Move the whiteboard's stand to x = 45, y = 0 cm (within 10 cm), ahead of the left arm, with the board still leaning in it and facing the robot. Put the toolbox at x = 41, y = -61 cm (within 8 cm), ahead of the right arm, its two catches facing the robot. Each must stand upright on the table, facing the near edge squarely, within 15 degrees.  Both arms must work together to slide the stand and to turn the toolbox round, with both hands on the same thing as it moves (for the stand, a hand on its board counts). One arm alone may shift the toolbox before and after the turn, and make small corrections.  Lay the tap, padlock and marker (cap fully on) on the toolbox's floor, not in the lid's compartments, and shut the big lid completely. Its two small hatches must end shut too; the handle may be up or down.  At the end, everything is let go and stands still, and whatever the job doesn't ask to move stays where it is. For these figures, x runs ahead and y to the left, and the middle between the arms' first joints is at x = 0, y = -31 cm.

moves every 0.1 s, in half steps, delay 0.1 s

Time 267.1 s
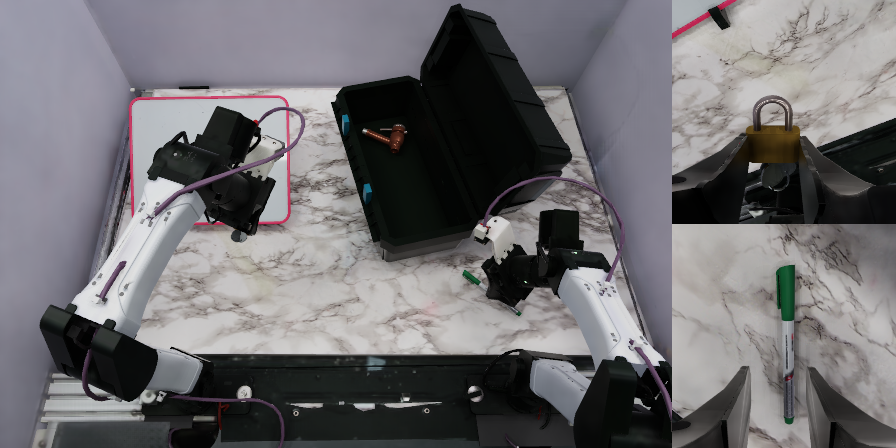C560 R578726344459584536568502573037 L458686358517592536590500457035

R503518512
R503516512501498497500
R503516510
R503516510
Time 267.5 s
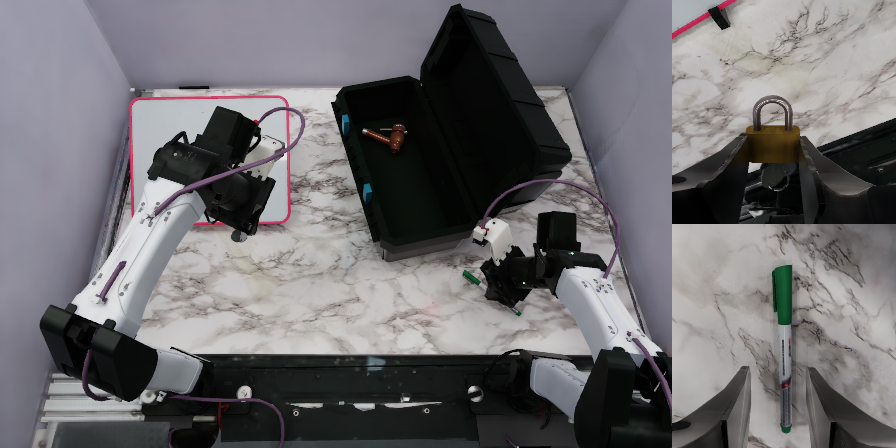C560 R578729345459584536568502573037 L458686358517592536590500457035

R502514508
R503516505
R503516505
R503514505
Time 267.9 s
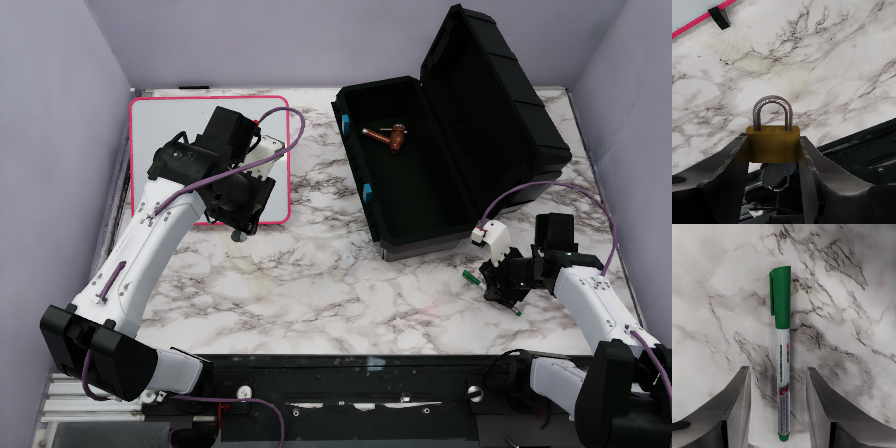C560 R578731345459584536568502574037 L458686358517592536590500457035

R503514505
R502514508
R501514506
R503516505
